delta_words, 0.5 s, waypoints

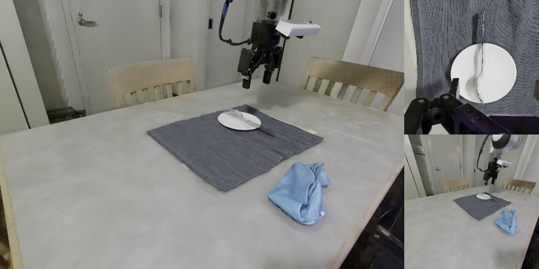R 163 183 636, -1 100 2, -77 1 -64, 88. Camera 325, 2 48 88, 100 -5 0

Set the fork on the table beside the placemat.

R left 6 down 8 away 21 tipnear 1 ccw 4
